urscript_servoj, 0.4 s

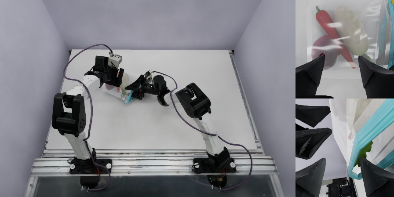R joints 34 139 79 52 -38 83, 402 130 74, 29 95 -13, -2 -13 -99, 64. L joints -9 104 73 -17 10 10, 454 207 104, 63 -28 -73, -40 -92 1, 65. Camera -170 29 967, 50 -1 -86, -1 -100 0
servoj([0.5975, 2.4280, 1.3710, 0.8999, -0.6618, 1.4452]) # right
rq_move(71) # right
servoj([-0.1642, 1.8117, 1.2824, -0.3038, 0.1720, 0.1737]) # left
rq_move(68) # left

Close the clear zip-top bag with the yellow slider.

servoj([0.6151, 2.4373, 1.4232, 0.8639, -0.6726, 1.4588]) # right
rq_move(54) # right
servoj([-0.1708, 1.8143, 1.2826, -0.3120, 0.1847, 0.1736]) # left
